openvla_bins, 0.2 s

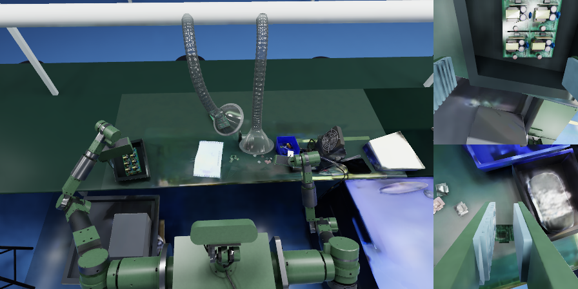R 368 94 1392, 11 9 99, 98 14 -12, 14. L -472 88 1312, -1 57 82, 94 -28 20, 86. Camera 1258, 1 -57 -82

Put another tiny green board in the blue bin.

143 97 141 116 124 128 30 128 128 128 128 128 128 255
